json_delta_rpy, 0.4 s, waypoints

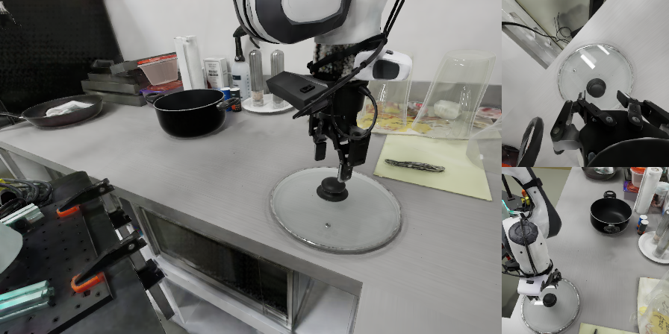R 537 -235 89, -2 0 -100, 39 92 -1, 75. Camera 192 -449 350, 51 67 -54, 76 -64 -8

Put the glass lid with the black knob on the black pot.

{"arm": {"position": {"x": 5.7, "y": -5.7, "z": -35.5}, "rotation": {"roll": -0.1, "pitch": -0.8, "yaw": -0.8}}}
